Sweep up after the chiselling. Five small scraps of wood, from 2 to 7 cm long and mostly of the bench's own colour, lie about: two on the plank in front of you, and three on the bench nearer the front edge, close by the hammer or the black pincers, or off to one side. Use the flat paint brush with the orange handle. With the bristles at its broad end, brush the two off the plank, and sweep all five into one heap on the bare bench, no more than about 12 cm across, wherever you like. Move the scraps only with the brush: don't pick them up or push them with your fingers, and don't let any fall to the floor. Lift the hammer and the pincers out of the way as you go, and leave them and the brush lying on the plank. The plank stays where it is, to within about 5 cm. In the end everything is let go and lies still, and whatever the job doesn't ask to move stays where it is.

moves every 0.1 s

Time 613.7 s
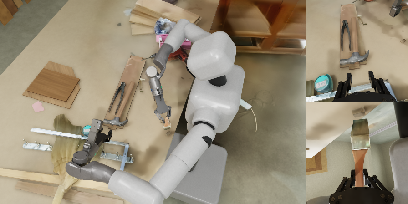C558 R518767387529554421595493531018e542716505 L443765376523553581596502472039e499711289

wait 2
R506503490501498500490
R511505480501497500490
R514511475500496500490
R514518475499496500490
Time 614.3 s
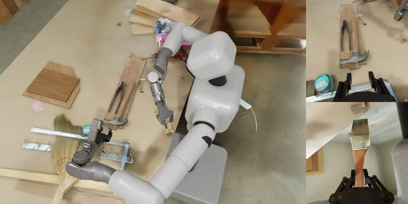C558 R522769379532555423594493534018e538718501 L443765376523553581596502472039e499711289

R507518488
R501515501
R493509516502500500490
R490505526503500501490e506487509
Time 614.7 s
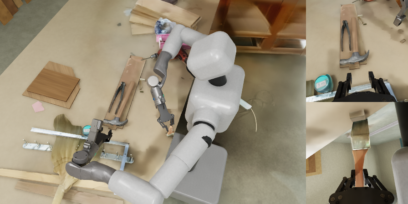C558 R522774381534555424593493536018e538720500 L443765376523553581596502472039e499711289

R484502532504500502490e508481512
R484502536506500502490
R488501524504501502490
R489501524504501502490
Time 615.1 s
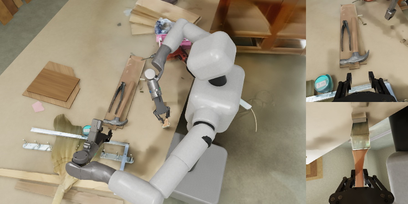C558 R517774392533560427593493536018e541714504 L443765376523553581596502472039e499711289

R488502530504500502490
R488501523503501502490
R488501524504501501490e504484505
R488502531505500501490e505480505
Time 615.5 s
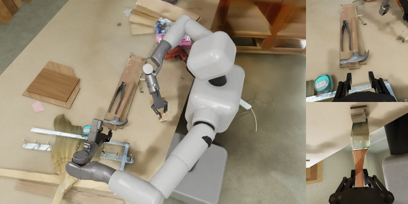C558 R514775401532564430593493536018e543710506 L443765376523553581596502472039e499711289

R488502525504501502490
R489502524504501502490
R488502530505500502490
R488501524504501502490
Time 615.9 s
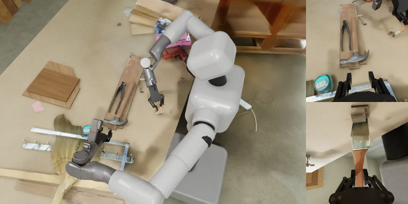C558 R509775412530569434594493535018e545705508 L443765376523553581596502472039e499711289

R489501524503501502490e503482502
R488502531504500502490e503479501
R488502527505501502490
R489501525504501501490
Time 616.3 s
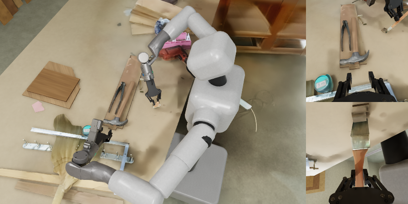C558 R505776421528572437594494534018e547699509 L443765376523553581596502472039e499711289

R488502531505500501490
R488502525504501502490e501484499
R489501524503501502490e500481498
R487502531505500502490
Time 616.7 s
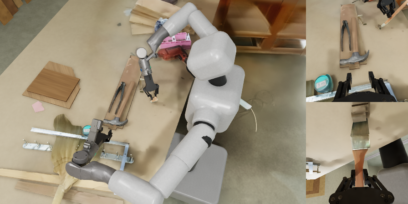C558 R501777431527576440594494534018e547695509 L443765376523553581596502472039e499711289

R489501525504501501490
R490501524504501501490
R489502531505500502490e499485497
R489502524504501502490e498482495
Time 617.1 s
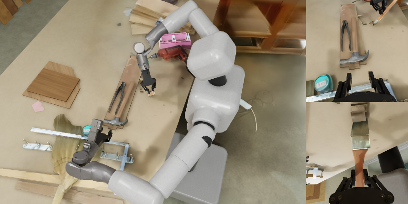C558 R497777441525579444594494533018e548692508 L443765376523553581596502472039e499711289

R489501524504501502490
R489502527504500502490
R491502521503501501490
R493501517503501501490e497490496
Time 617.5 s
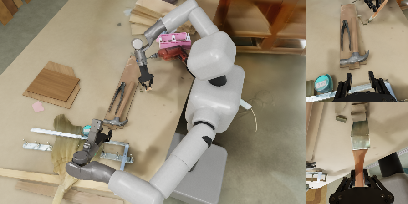C558 R494778449523582448594494533018e547689508 L443765376523553581596502472039e499711289

R493501519e497489495
R493500516
R496495510502501500490
R498489507
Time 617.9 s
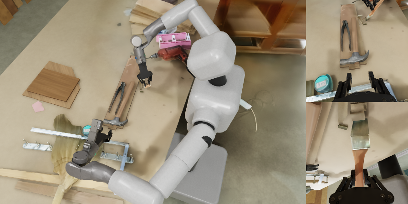C558 R492777454523583449595494532018e547686507 L443765376523553581596502472039e499711289

R498481505
R499476501
R499483499
R500494500
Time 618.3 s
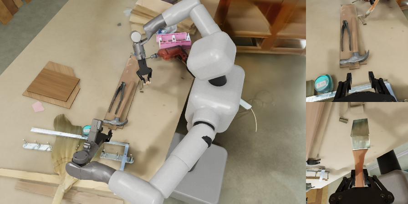C558 R492770454522584450595494532018e549683507 L443765376523553581596502472039e499711289

hold
hold
R494502506504502501490
R488505510508504501490
R478508515512506502490
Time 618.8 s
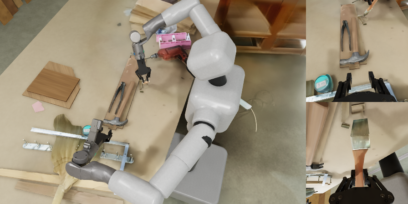C558 R489772457519587455596493527018e547682505 L443765376523553581596502472039e499711289

R471510520514508502490
R478507515510506501490
R478507515510506501490
R474510520514508502490
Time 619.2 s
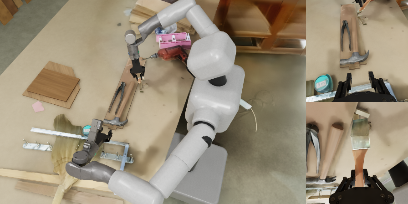C558 R479775463514594469598491516018e542681501 L443765376523553581596502472039e499711289

R479508515511506502490
R479508515510506501490
R473510520513509501490
R479508515511507501490
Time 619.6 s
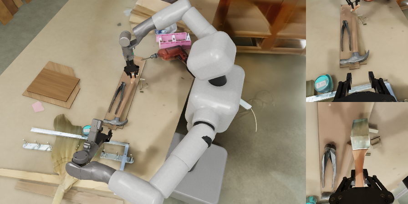C558 R470778470510598483599491504018e535681495 L443765376523553581596502472039e499711289

R480509515511506502490
R475511521514508502490
R481508516510506501490
R487509519510508500490
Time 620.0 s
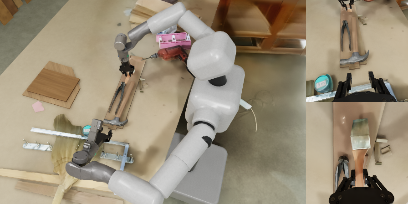C558 R462782476507600497599493493018e530682489 L443765376523553581596502472039e499711289

R489512528513512500490
R491514532514513500490
R494514534514514500490
R496514534514514500490
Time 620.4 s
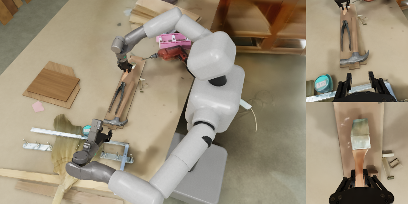C558 R459787489509598515596496473018e525686484 L443765376523553581596502472039e499711289

R496513530513512500490
R497509521509508500490
R498511514507505499490
R499513511507503498490
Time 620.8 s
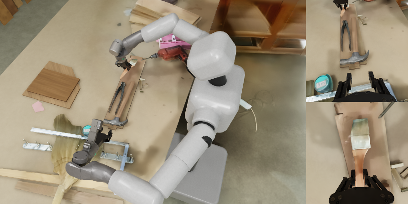C558 R458791497511596526593499462018e522691480 L443765376523553581596502472039e499711289

R501514508506502498490
R501511507505502499490
R500507506504502499490
R500506504503501499490
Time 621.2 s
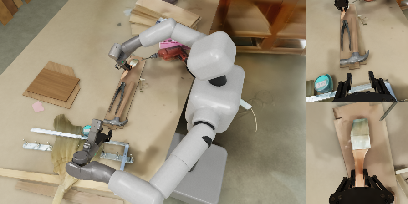C558 R458795499514594531592500460018e520695477 L443765376523553581596502472039e499711289

R501507503503500499490
R501507503503500499490
R500507502503500499490
R500507503503500499490
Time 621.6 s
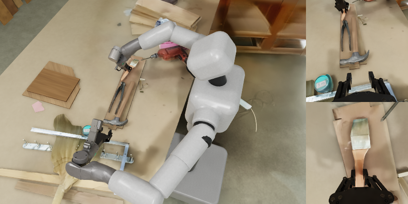C558 R459798499515592535592500460018e519698476 L443765376523553581596502472039e499711289

R501505502
R501502501
hold
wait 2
R499499501500500500519
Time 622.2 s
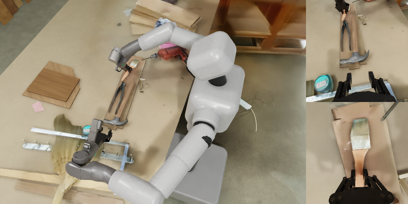C558 R459799500516592536592500460019e518699475 L443765376523553581596502472039e499711289

R499499501500500500519
R500500501500500500516
hold
hold
